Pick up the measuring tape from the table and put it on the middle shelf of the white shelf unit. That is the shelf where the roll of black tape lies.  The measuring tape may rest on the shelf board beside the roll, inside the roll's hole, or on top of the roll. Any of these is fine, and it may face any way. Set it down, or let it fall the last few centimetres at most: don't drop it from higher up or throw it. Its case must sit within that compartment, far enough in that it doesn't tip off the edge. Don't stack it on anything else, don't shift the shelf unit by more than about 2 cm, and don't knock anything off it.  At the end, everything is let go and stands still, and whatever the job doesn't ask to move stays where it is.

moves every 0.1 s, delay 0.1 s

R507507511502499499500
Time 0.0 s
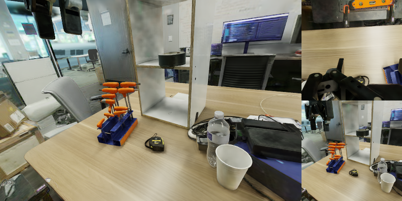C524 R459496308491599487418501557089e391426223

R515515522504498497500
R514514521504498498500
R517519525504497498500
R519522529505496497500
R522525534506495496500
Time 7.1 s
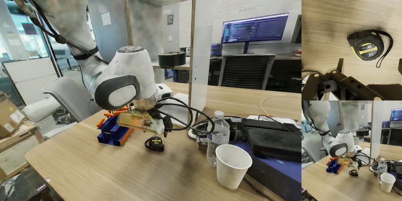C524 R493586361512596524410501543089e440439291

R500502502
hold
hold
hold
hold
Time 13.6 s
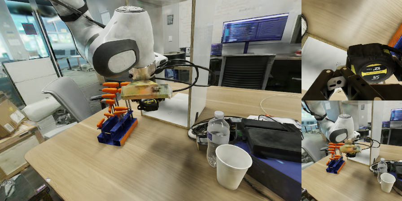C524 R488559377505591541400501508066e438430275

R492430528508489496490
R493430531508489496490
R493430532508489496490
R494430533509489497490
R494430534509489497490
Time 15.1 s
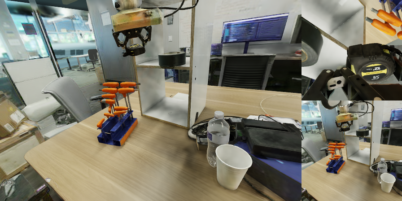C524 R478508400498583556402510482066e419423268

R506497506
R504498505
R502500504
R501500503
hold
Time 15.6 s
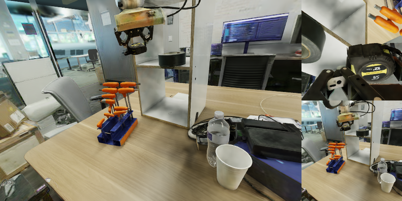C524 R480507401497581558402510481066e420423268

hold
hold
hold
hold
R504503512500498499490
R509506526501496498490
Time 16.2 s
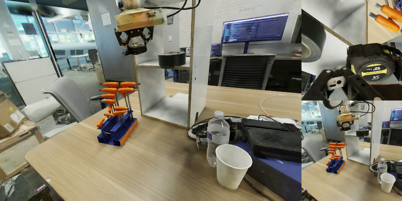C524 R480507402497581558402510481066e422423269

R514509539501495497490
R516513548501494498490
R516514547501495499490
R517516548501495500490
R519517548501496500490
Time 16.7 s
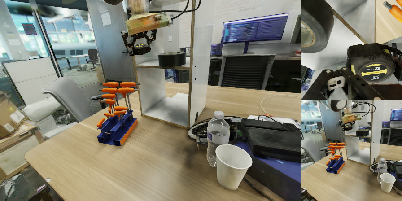C524 R484508413496580559405515474066e433428274

R520518547500496500490
R519520545500497499490
R514517534
R511517529499498500490
R510516525
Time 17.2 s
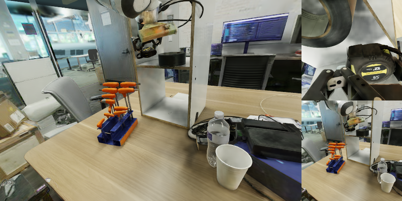C524 R490513427494579561406516470066e445437283

R509515522498498499490
R507515519497498499490
R505515515496498500490
R504514512496499500490
R504513510496499499490
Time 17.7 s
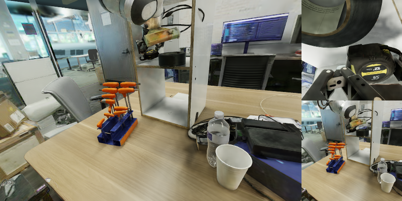C524 R493516434493578562407517468066e450443288

R503513509496499499490
R502514508496499499490
R502514508496500499490
R501512505496500499490
R500511503496500499490
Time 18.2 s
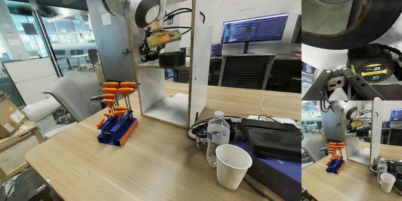C524 R495518437492578563407517468066e452447291

R499509501496500499490
R499508500496500499490
R498508499496500499490
R498508499496500499490
R498507499496500500490
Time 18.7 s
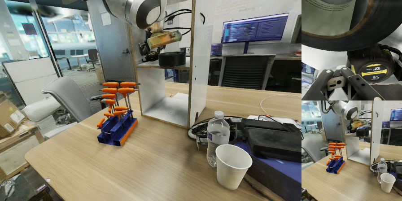C524 R495519438493578562407517467066e452448292

R499505500
R500502500
hold
hold
hold
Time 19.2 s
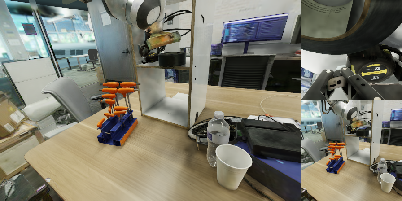C524 R495521438493580560407516467066e451448293

hold
R499500500500500500514
R499500500500500500514
R499500500500500500514
R499500500500500500508
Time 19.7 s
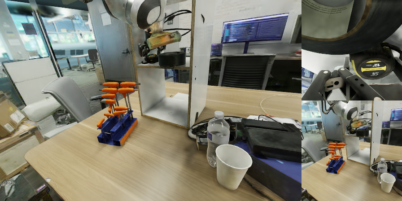C524 R495521438493580560407516467076e451448293

hold
R499501499
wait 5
R496496492
R493490485501500499500
R488484476
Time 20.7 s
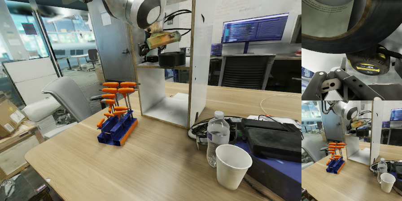C524 R495521438493580560407516467080e451448293

R485477468502499499500
R482474460
R481474455
R480477451502500498500
R479479448502500497500
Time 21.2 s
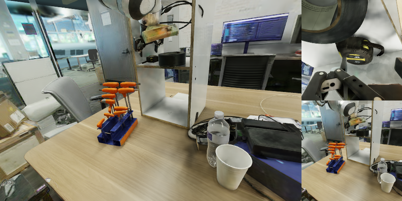C524 R490513430491579560407516467080e447440285

R479484445501500497509
R480487446500500497509
R483490450500501497507
R487493459500501497500
R489495465499501497500
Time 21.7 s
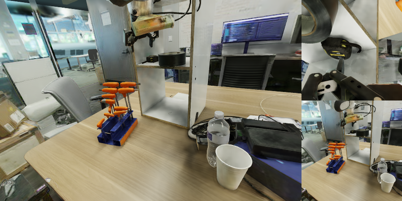C524 R483507416491578561407515467089e437429275

R491496470
R492497474
R493496477
R494496479
R495496481499499499500
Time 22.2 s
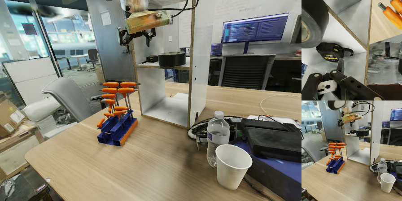C524 R480506408493579561407516468089e428425270

R495496482
R495495483
R496495486
R497496489
R498496491
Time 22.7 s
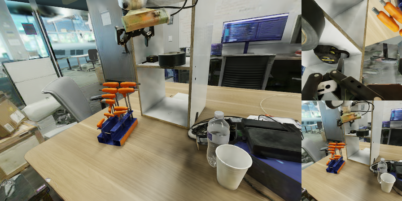C524 R479506404492580559407515467089e424424269

R499497493
R499497493
R499497494
R499497494
R499498496
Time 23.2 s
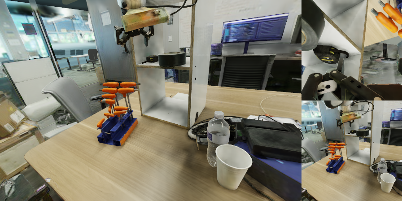C524 R479505403492580560407516467089e423423268

R499499498
hold
hold
hold
hold
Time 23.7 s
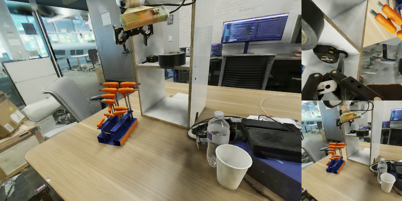C524 R478505402493580560407517467089e421423268

hold
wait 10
R500499502
R500498502
R500498502
R500499502
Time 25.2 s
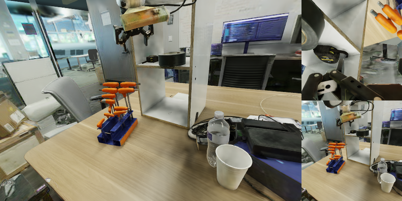C524 R478505402493580560407517467089e421423268

done
